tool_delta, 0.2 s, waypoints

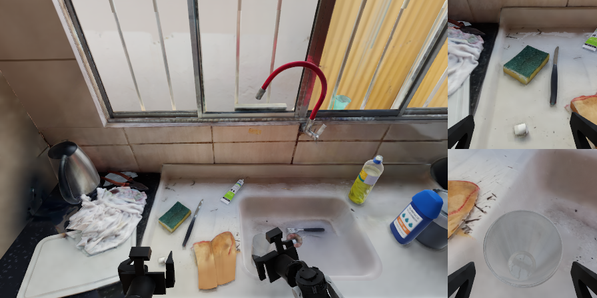R 141 716 339, -34 62 70, 90 0 44, 89. L -192 628 284, -1 38 92, 100 1 1, 89. Base. Camera 843, 0 64 77, 100 0 0

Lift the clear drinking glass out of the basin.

R501501534500500500444 L500500500 B500500500
